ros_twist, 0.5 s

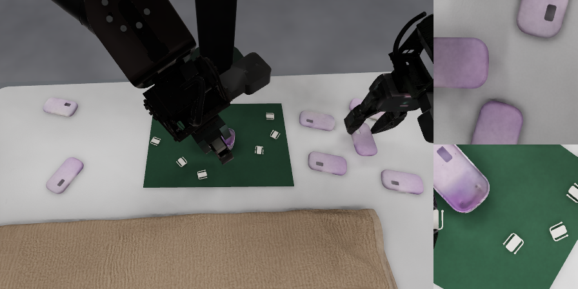R 464 -7 54, -13 21 -97, 86 51 0, 19. L 416 327 37, 0 0 -100, 0 -100 0, 46. Camera 715 -23 559, -47 1 -88, 4 100 -1

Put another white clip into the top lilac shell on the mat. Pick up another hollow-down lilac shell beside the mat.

right_twist: {linear: {x: -0.046, y: -0.026, z: 0.011}, angular: {x: 0.00, y: 0.00, z: 0.73}}
right_gripper: {position: 0.014}
left_twist: {linear: {x: 0.000, y: 0.000, z: 0.000}, angular: {x: 0.00, y: 0.00, z: 0.00}}
left_gripper: {position: 0.039}
